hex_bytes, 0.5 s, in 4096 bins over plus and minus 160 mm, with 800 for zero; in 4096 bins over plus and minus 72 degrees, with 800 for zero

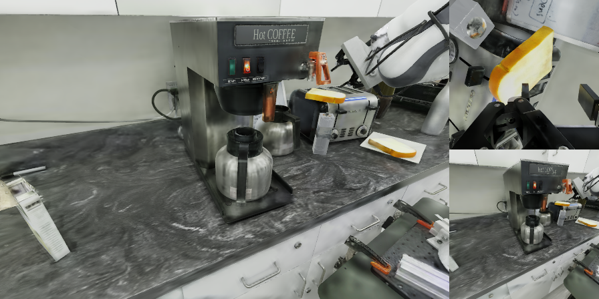R 383 144 756, -20 59 78, -48 -75 45, 58. Camera 424, -1 48 88, 100 2 0

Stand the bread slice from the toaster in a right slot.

7C46C98F683E7B099E562
